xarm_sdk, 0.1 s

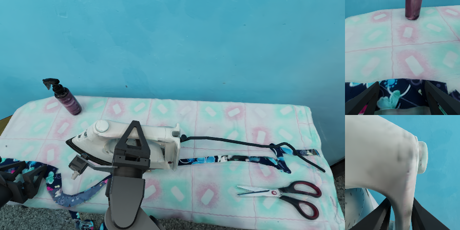R 438 -32 176, 100 4 6, -4 -39 92, 26. L 384 294 15, 84 -10 -54, -12 -99 1, 68. Camera 239 -159 560, 52 10 -85, 8 -99 -7
right.set_servo_cartesian([437.8, -31.6, 175.5, 86.4, -22.6, 93.7])
right.set_gripper_position(224)
left.set_servo_cartesian([384.4, 293.8, 15.4, 179.4, -57.3, -6.3])
left.set_gripper_position(575)

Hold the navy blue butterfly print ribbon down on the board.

right.set_servo_cartesian([449.5, -73.7, 210.2, 81.0, -32.4, 91.7])
right.set_gripper_position(0)
left.set_servo_cartesian([387.3, 295.8, 63.0, 180.9, -60.1, -7.6])
left.set_gripper_position(723)
